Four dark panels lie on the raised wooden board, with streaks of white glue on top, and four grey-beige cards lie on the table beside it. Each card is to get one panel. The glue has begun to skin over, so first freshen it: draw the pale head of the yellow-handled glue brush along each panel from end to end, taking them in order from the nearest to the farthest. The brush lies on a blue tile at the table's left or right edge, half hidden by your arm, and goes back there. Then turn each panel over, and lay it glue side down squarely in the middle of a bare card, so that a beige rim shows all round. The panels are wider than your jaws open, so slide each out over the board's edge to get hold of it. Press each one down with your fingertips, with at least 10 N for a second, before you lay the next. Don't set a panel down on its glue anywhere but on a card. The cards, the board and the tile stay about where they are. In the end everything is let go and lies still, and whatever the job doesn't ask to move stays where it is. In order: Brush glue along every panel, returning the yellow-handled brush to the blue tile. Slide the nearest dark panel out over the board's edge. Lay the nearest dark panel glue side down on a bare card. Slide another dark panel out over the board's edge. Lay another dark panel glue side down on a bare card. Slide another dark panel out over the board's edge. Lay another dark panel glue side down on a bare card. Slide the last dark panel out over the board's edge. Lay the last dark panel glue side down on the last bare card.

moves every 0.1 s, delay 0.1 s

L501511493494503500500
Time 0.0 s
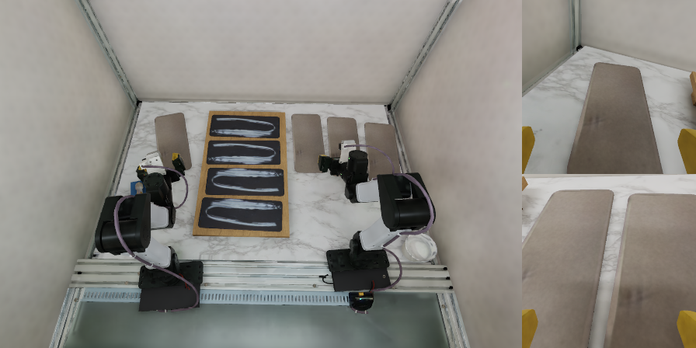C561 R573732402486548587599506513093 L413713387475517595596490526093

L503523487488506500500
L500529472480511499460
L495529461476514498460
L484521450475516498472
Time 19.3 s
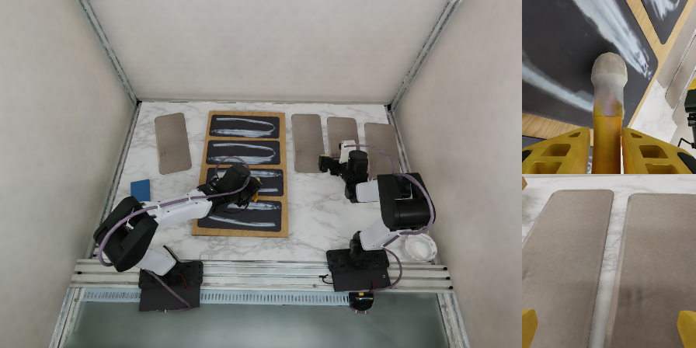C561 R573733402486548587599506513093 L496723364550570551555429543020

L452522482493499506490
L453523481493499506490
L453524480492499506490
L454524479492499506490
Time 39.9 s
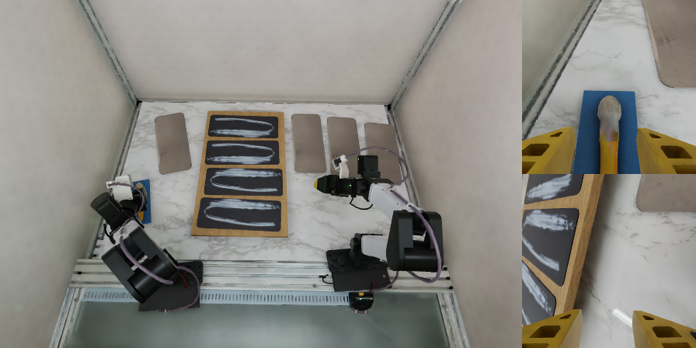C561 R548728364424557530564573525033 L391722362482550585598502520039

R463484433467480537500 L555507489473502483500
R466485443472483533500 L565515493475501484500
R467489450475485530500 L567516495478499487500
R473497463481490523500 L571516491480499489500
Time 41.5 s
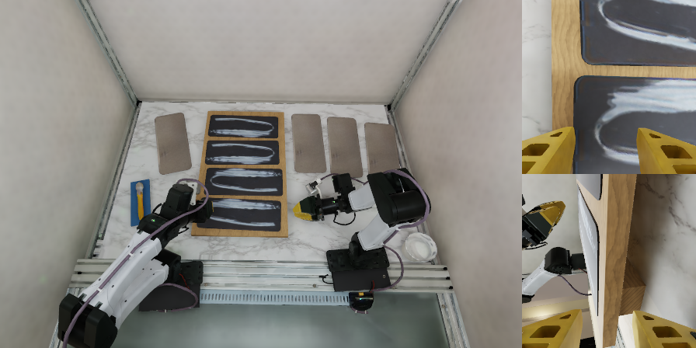C561 R528735342403524491524597506033 L453723347527577557596474490039

R500501490495499501500 L492515493497498504500
R500500492495499501500 L493512494498498504500
R500500494496499501500 L493512494498498504500
R500498498 L493512494498498504500
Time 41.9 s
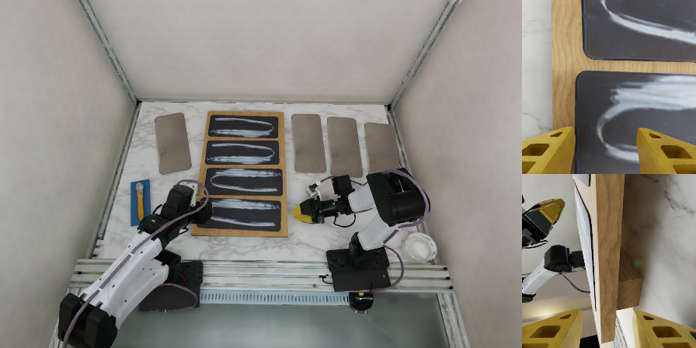C561 R529736340404525490524597503033 L453724346526578557596475490039

R500497499 L493512495498498504500
R500497500 L493510495498498503500
R499498501 L495505497
R499498502 L497503498
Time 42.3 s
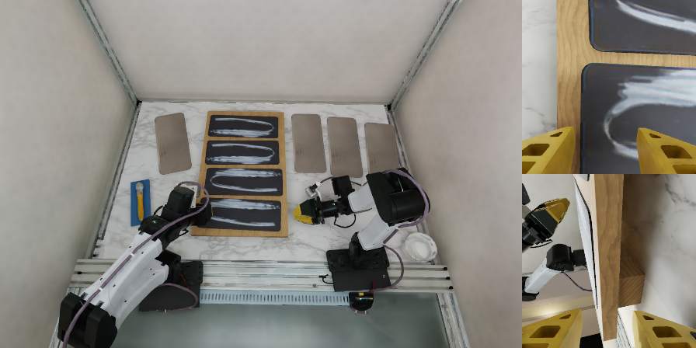C561 R528735339403523489524597501033 L452727345524579556597477491039

R499498503 L498502499
R500499502 L499503498
R500499502 L499502498
R500499503 L500502498
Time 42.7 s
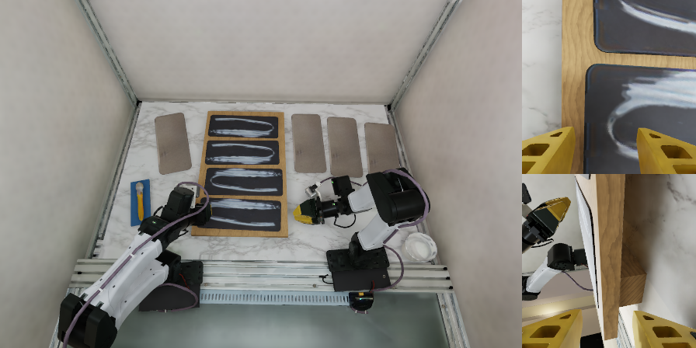C561 R528735339403523488523597501033 L452727345523579557597477492039

R500499502 L500502498
L500502498
L500502498
L500501498
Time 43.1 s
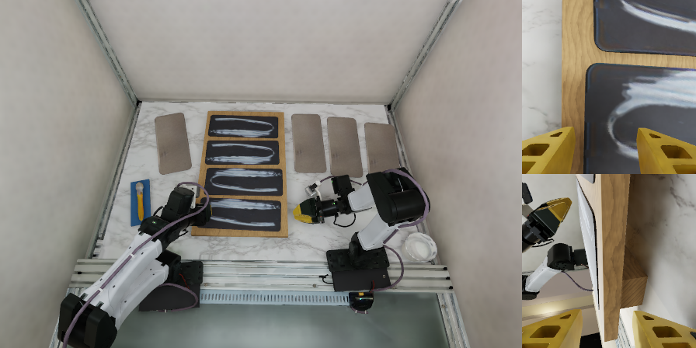C561 R528735339403523488523597502033 L452727345523579556597477492039

hold
hold
hold
hold
hold
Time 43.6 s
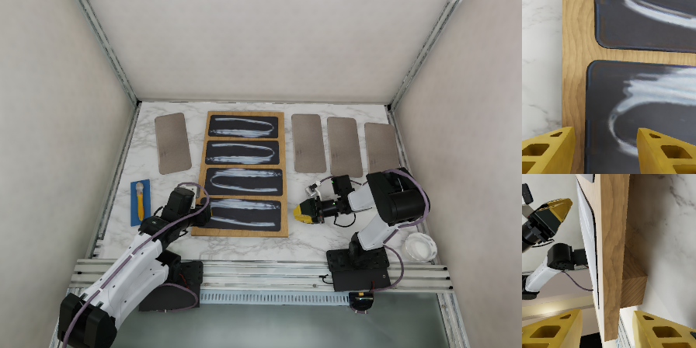C561 R528735339403523488523597502033 L451727345523580556597478492039

hold
L500502500
L499505499
L499508498501500499500
L499509499
L499509499503499498500
L499511498503499498500
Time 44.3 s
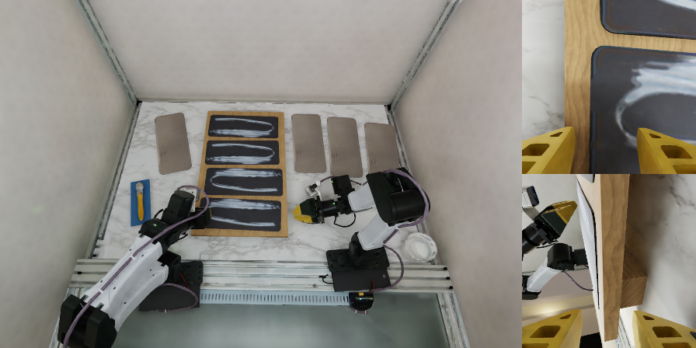C561 R528735339403523488523597502033 L451730343523580555597478492039

L498514496503499499500
L496518494500498500500
L498517494498497501500
L499517493496496501500
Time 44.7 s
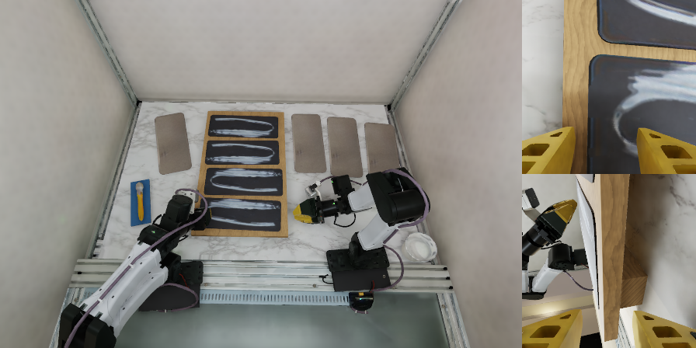C561 R528735339403523488523597502033 L451730344524575562597475491039

L505513494496497501500
L509509496496497500500
L514509496495498500500
L516509495495498499500
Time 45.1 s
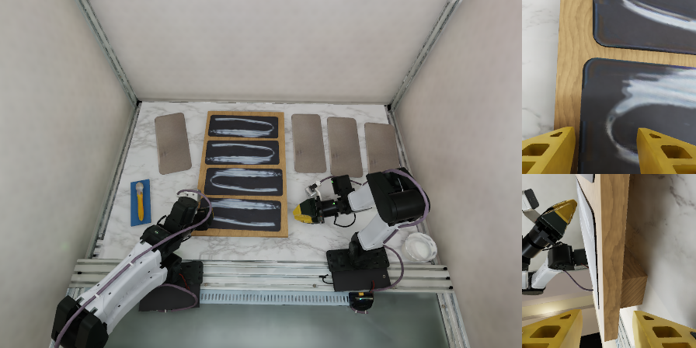C561 R528735339403523488523597502033 L453730345522574564597477493039

L517508494495499498500
L518508494494499498500
L519508493494500498500
L521508493494500498500
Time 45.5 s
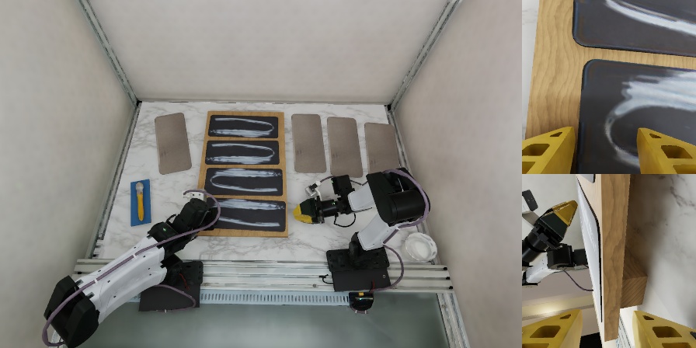C561 R528735339403523488523597502033 L458730345520574565597478494040

L522507493494500497500
L521507493494500497500
L522507493493501497500
L522508493493502497500
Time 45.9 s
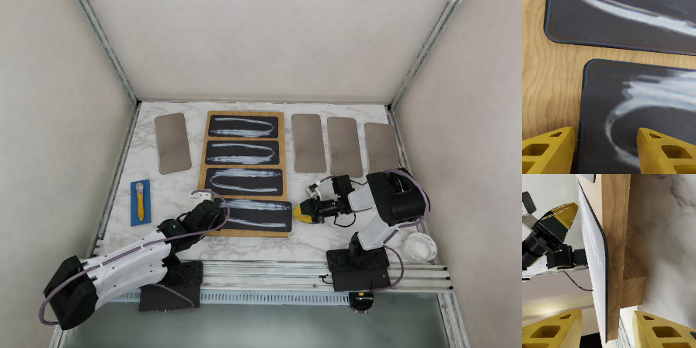C561 R528735339403523488523597502033 L463730344519574564598479495040

L520508492493503498500
L517509490492504498500
L510507488490505499500
L505505487489506500500
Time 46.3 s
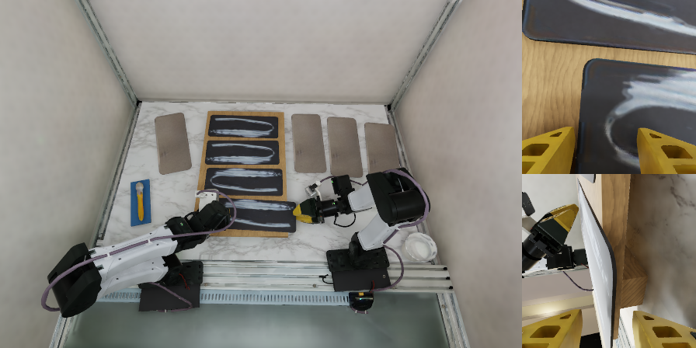C561 R528735339403523488523597502033 L466730344519575564598480495040

L500498490489506500500
L496491493490506500500
L493487497492505501500
L493480501496504500500
